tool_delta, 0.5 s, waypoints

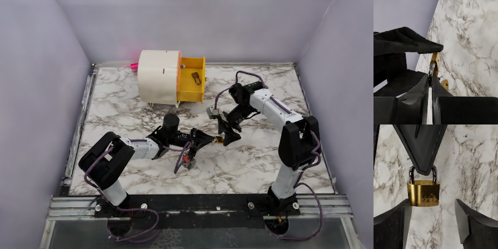R 150 840 411, -62 70 -35, -25 24 94, 59. L 101 822 389, 97 16 -17, -21 92 -34, 5. Camera 962, 0 87 49, 100 0 0

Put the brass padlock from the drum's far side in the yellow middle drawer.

R507497500501504503500 L495507500499498497495
